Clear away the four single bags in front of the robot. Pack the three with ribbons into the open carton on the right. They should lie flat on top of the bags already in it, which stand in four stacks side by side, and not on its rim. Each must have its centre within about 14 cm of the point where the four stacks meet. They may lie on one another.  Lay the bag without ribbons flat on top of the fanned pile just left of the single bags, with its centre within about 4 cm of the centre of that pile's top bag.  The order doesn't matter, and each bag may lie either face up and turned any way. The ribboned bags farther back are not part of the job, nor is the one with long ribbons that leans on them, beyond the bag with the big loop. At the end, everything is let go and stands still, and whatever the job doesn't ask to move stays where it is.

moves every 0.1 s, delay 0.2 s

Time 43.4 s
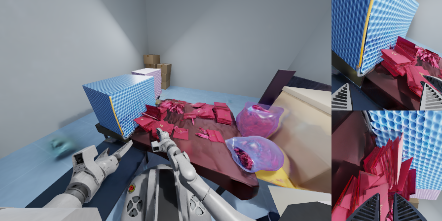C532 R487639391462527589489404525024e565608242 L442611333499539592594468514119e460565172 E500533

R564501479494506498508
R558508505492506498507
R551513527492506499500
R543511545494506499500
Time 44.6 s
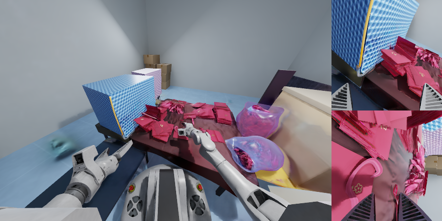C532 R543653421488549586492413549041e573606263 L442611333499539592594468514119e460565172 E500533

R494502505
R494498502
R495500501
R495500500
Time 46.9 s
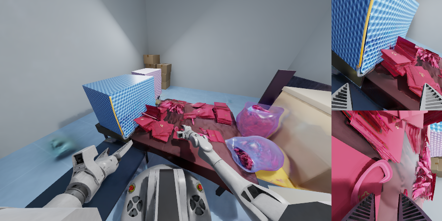C532 R541662421486549586492413548041e571606265 L442611333499539592594468514119e460565172 E500533

R516506466
R516506463
R516507461
R516507461
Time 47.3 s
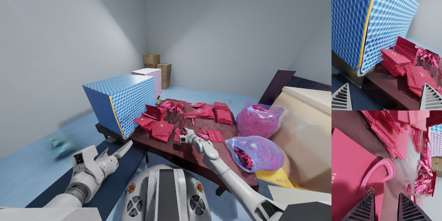C532 R545662411485549586492413548041e576607255 L442611333499539592594468514119e460565172 E500533

R516506461
R516506461
R516506461
R515506461
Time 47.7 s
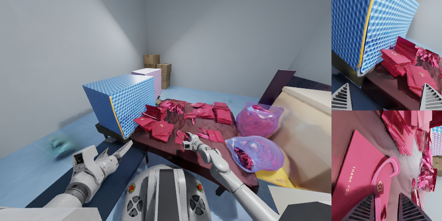C532 R550662397485549586492413548041e582606241 L442611333499539592594468514119e460565172 E500533

R515506461
R515506461
R515506461
R515506461
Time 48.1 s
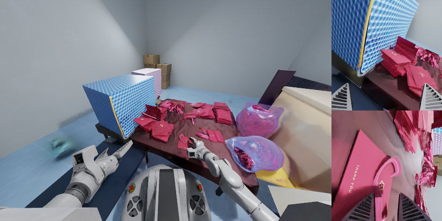C532 R555662383486549586492413548041e587603228 L442611333499539592594468514119e460565172 E500533

R514506461
R514506460
R514506460
R513506460
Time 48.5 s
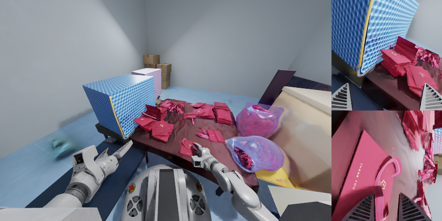C532 R560662369486549586492413548041e591597215 L442611333499539592594468514119e460565172 E500533

R510506468
R508506475
R505505486
R503505493
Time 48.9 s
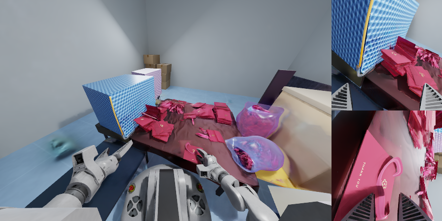C532 R564662357486549586492413548041e594590206 L442611333499539592594468514119e460565172 E500533

R502505496
R502505496
R502505496
R502505497
R502505497
R502505497
R502504497
R502504497
R502504497
R502504497
R502504497
R502504497
R502504498
R501504498
R502504494
R503504490
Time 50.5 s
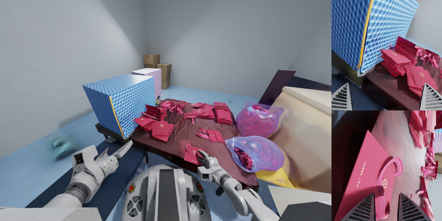C532 R565662355486549586492413548040e595589204 L442611333499539592594468514119e460565172 E500533

R503505485
R503505482
R504505477
R504504473
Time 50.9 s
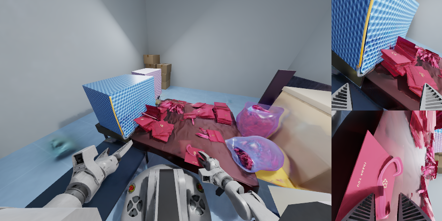C532 R565662352486549586492413548040e595587201 L442611333499539592594468514119e460565172 E500533

R503505475
R502505479
R500493485
R498482489
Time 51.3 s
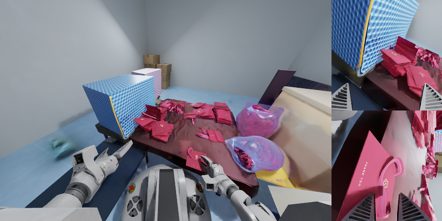C532 R567662344486549586493413548040e596581195 L442611333499539592594468514119e460565172 E500533

R489483477508501500500
R481491463516503500500
R479502452516504501500
R481501453516504501500
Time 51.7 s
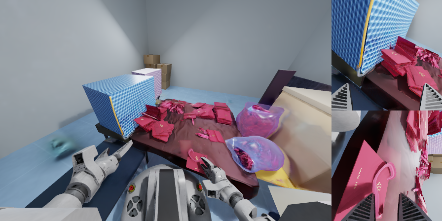C532 R563657336486542590493409542041e594576189 L442611333499539592594468514119e460565172 E500533

R490502472509502500500
R500502492
R502497501
R502497501
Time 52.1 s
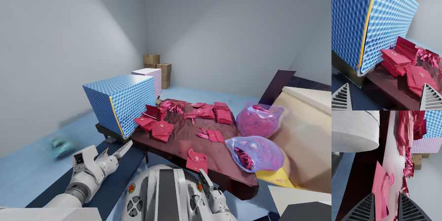C532 R556658321488527596497404527041e583573182 L442611333499539592594468514119e460565172 E500533

R502497502
R502497502
R501497501
R501498501
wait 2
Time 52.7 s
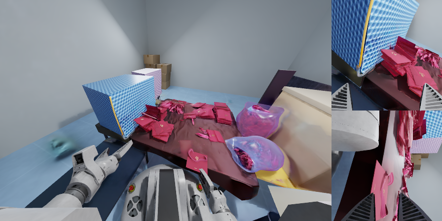C532 R556658321488527596496404526041e583573182 L442611333499539592594468514119e460565172 E500533

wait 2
R500508500
R500517499
R499522499
R498523499
R497516502
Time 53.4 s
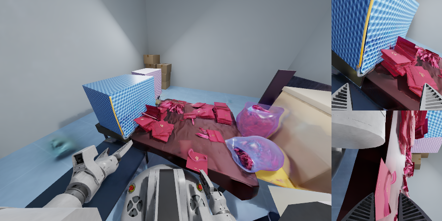C532 R557661321489526596495403526041e583575184 L442611333499539592594468514119e460565172 E500533

R497510506
R496505517
R495504527
R494502532500500502495
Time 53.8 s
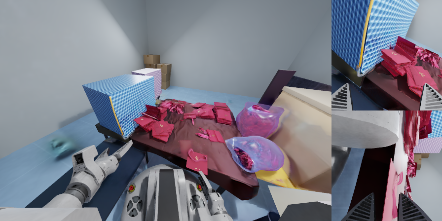C532 R557667323489526596495403526041e581580187 L442611333499539592594468514119e460565172 E500533

R494502532500500502495
R495497519500500501461
R497491507500500501464
R497491500499500501485
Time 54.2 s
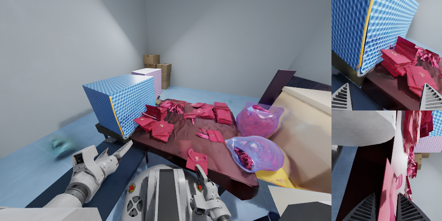C532 R556667334489526596496403525025e580585192 L442611333499539592594468514119e460565172 E500533

R499496497499500500494
R499490497499500500495
R500483498499500500495
R500479497
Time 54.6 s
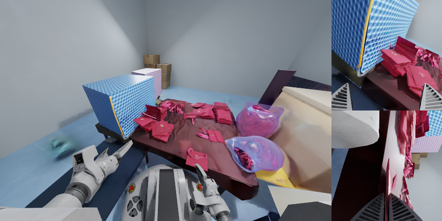C532 R555662335489525596497403525005e581584191 L442611333499539592594468514119e460565172 E500533

R499477498
R499488498
R500498498
R500502499
